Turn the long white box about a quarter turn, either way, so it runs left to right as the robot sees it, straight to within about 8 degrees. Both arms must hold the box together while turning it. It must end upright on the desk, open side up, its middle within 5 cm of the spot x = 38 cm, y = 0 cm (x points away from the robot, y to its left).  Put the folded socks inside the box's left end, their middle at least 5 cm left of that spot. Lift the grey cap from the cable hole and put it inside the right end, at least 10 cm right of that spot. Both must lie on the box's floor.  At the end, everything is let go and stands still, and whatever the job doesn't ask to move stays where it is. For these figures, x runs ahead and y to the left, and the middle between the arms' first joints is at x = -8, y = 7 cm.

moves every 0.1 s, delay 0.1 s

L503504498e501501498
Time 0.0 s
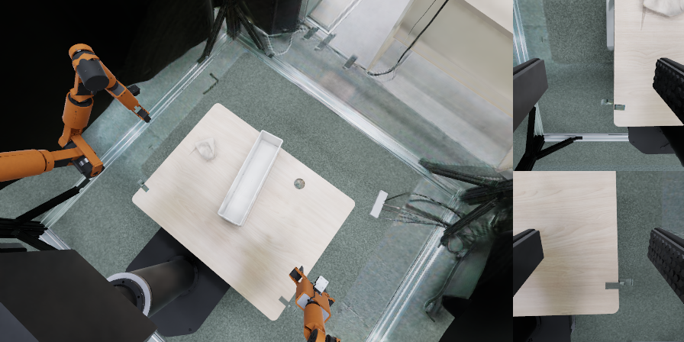C576 R542727223516596524577503436073e519711161 L396725358502600501578500437072e359699320

L511514493501497502500e504505491
L521528487502493505500e507510484
L531540479504492506500e510514476
L540550470506492505500e512517467
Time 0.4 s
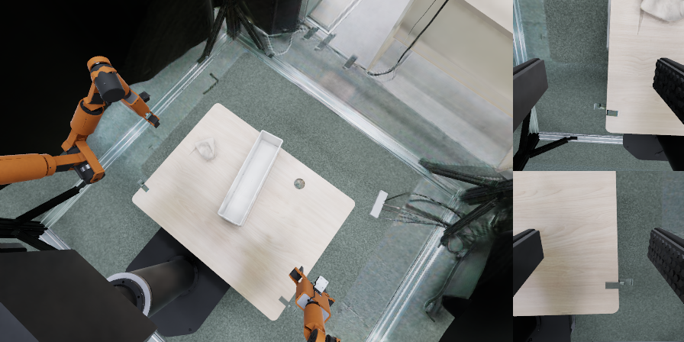C576 R541727223516596524577503436073e519711161 L401731356499600503581502441072e361701316

L548555460508493504500e513518461
L553556451510494502500e514517457
L557551444511496498500e514516454
L560545436512497495500e514513451
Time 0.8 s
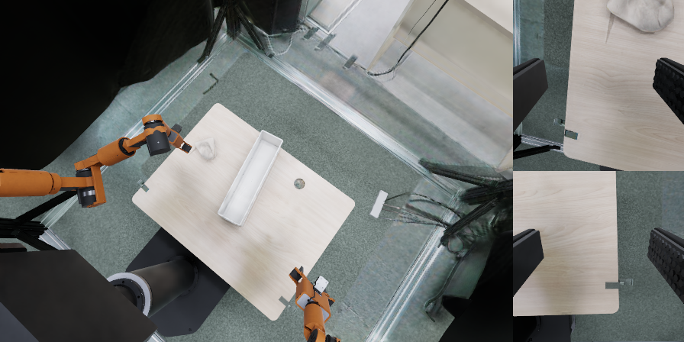C576 R541727223516596524577503436073e519711161 L425756337493599516587514453072e367709299

L562535431512499491500e513510452
L560524431510501489500e511507455
L554515434508502488500e510504459
L548507439506502488500e507502465
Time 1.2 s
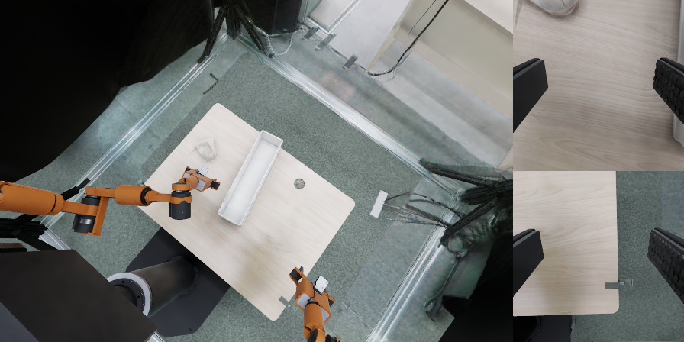C576 R541727223516596524577503436073e519711161 L451770309506595531590508457072e372713280

L536501452504502490500e505501474
L521498471502502493500e502500485
L507499489e500501494
hold
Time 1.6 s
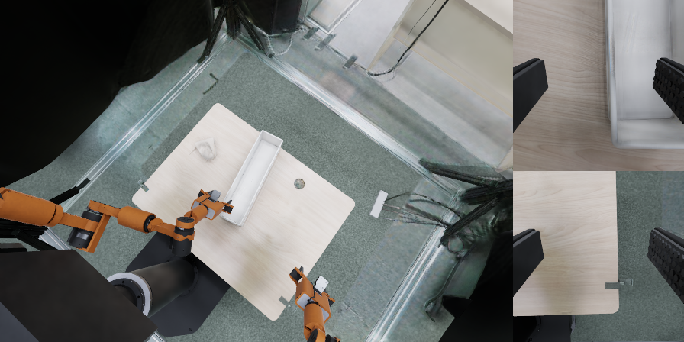C576 R541727223516596524577503436073e519711161 L464771292519592535589499454072e375713270

hold
hold
hold
R500501503e499500502
R501503512501501502500e498500507
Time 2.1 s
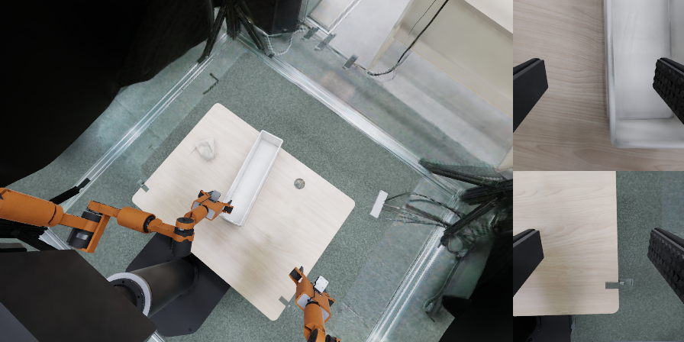C576 R541727223516596524577503436073e519711162 L465771292519592535589499454072e374713270

R503505523502502503500e496500514
R504508535503502504500e493500521
R503512544503502506500e491499527
R502515551503502506500e489498531
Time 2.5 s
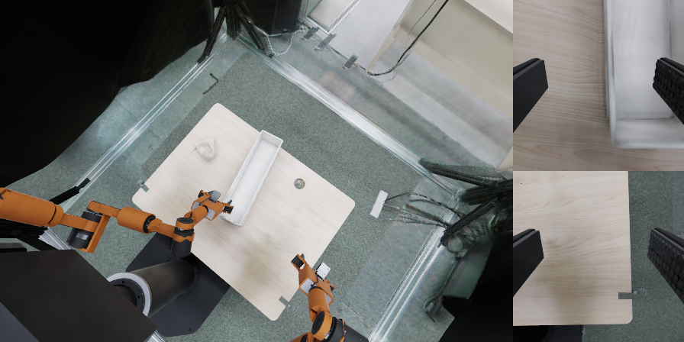C576 R543730235511596527575509435073e517711169 L465771292519592535589499455072e374713270

R499518558503502506500e486497536
R495522563502501506500e484494539
R491526565501500505500e483492541
R485528566499499503500e481489543
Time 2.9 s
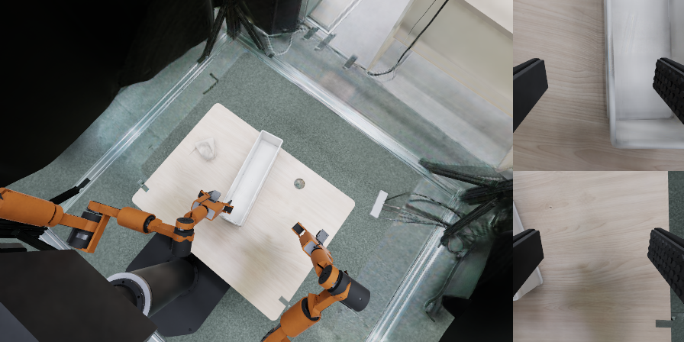C576 R542739260504596529572518433073e511709184 L465771292519592535589499455072e374713270

R479529565498498502500e479487543
R474530563498496501500e478485542
R468530559497494499500e477483540
R465528552497493497500e477482536
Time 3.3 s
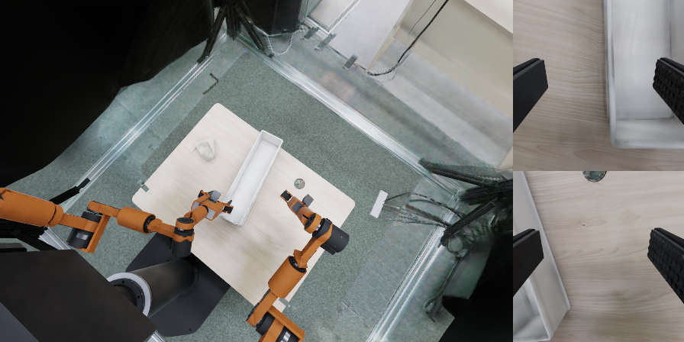C576 R532753286500597526574517435073e502704201 L465771292519592535589499455072e374713270

R462527548496492497500e476481534
R461524541496491496500e477480532
R462520535497491495500e478482526
R465518528497491494500e479484522
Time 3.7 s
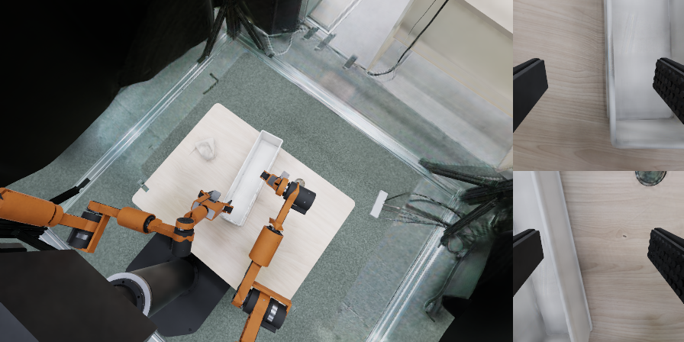C576 R517764305503598521582510444073e492696215 L465771292519592535589499455072e374713270

R470515522498491495500e482486518
R475511516499493496500e485488513
R482508511499495496500e489491509
R489504506499497498500e494494506
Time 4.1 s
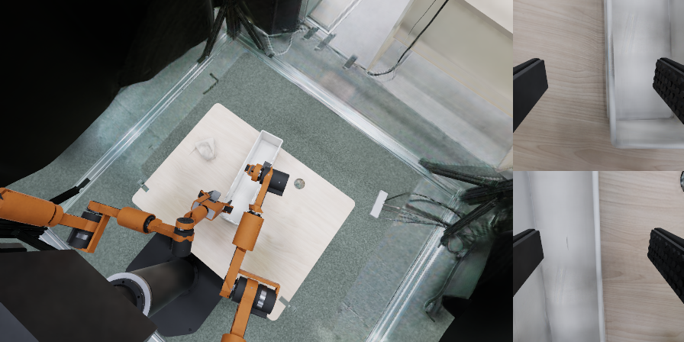C576 R505771313508598519588502453073e485691221 L464771292519592535589499455072e374713270

R496501503e498497503
hold
hold
hold
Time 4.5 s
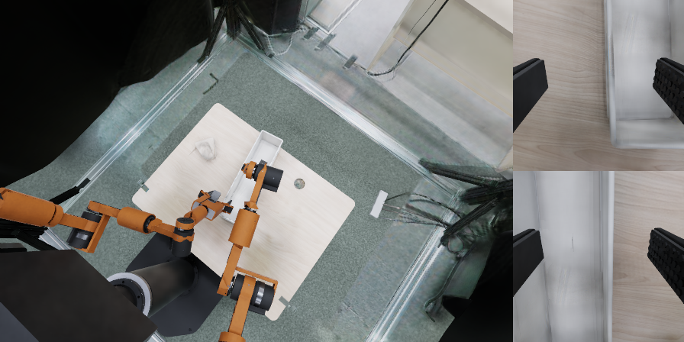C576 R503772314509598518589500455073e484689223 L464771292519592535589499455072e375713270

hold
R503503497500499500485 L504504498500500501485
R507507495500499500485 L507508495500499501485
R508509494500500500489 L510508494500499500489
R505506496 L506505497
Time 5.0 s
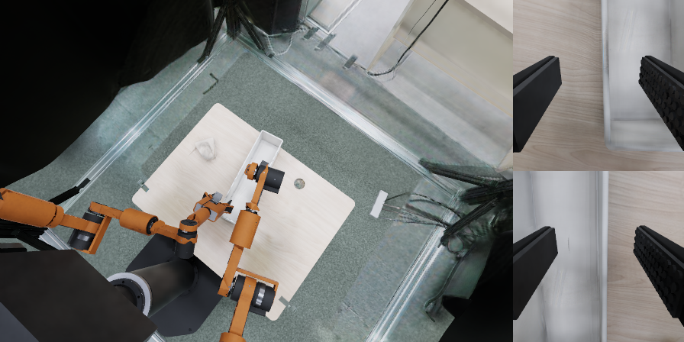C576 R505773313509598518590500456056e485690222 L466773291518592536589500455056e376712269

R501508499500500500489 L502507499500500500488
R500511500500500500488 L500511500500500500488
R500511500500500500491e506502498 L500511500500500500491
R500510500e507502498 L501510500e498501494
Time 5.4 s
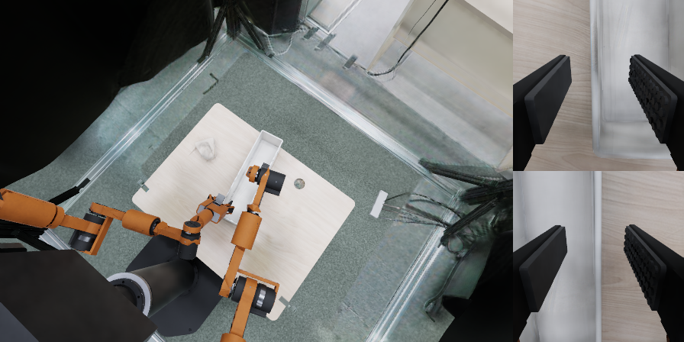C576 R505777312509598518590500456043e485691221 L467777290518592536589500455042e377712268

R501505500 L500506501e498501494
R500505500500500500492 L500505500500500500491
R500507500500500500491 L500506500500500500491
R500506500500500500493 L500507500500500500494
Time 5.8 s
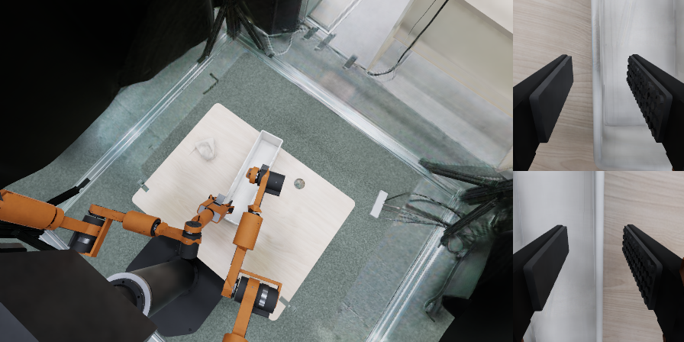C576 R505780312509598518590500456037e487691221 L467780291518592536590500456037e376712267

R500505500500500500490 L500506500500500500491
R500505500500500500491 L500505500500500500491
R500503500500500500470 L500502500500500500469
R500500501500500500477 L500500500500500500476
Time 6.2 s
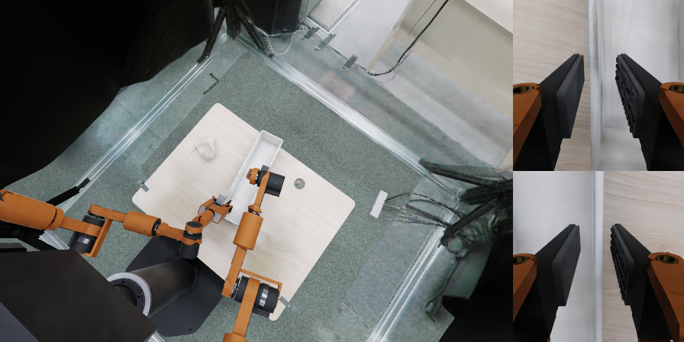C576 R505782312509598518590500456018e487691221 L467782290518592536590500456018e376712267

R500499501500500500488 L500500500500500500488
R500500500501500500495 L500500500500501500494
R500500500501500500494 L500500500500501500494
R500500500500500500494 L500500500500501500494
